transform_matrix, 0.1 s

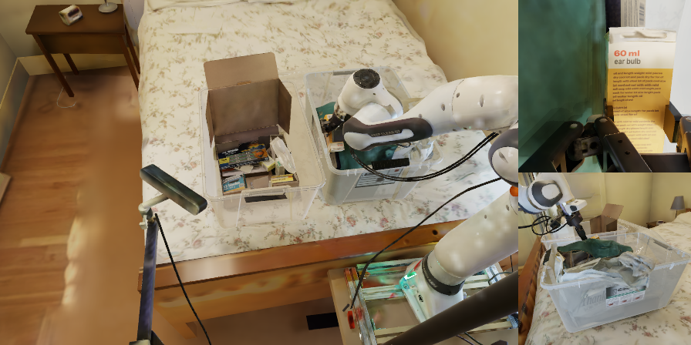R 492 237 176, 29 1 -96, -2 100 0, 44. Camera -293 587 1103, 57 -6 -82, -10 -99 0
matrix: -0.957 -0.018 0.290 0.492 -0.016 1.000 0.009 0.237 -0.291 0.004 -0.957 0.176; gripper: 0.044

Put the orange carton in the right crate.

matrix: -0.956 -0.013 0.292 0.503 -0.011 1.000 0.007 0.237 -0.292 0.004 -0.957 0.165; gripper: 0.003
